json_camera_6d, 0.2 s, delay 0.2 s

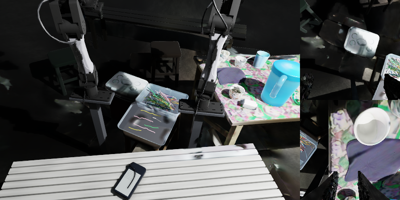R 366 -268 1100, -1 72 70, 98 -15 16, 29. L -292 -429 1021, 8 36 93, 99 11 -13, 94. Camera 1229, 0 -74 -67
{"right": {"position": [0.366, -0.268, 1.100], "rotation": [-0.220, -0.681, 0.699, 0.975, -0.148, 0.163], "gripper": 0.029}, "left": {"position": [-0.292, -0.429, 1.021], "rotation": [0.144, -0.928, 0.343, 0.986, 0.106, -0.127], "gripper": 0.094}}

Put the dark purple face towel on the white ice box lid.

{"right": {"position": [0.365, -0.260, 1.099], "rotation": [-0.237, -0.651, 0.721, 0.972, -0.150, 0.183], "gripper": 0.028}, "left": {"position": [-0.292, -0.429, 1.021], "rotation": [0.144, -0.928, 0.343, 0.986, 0.106, -0.127], "gripper": 0.094}}
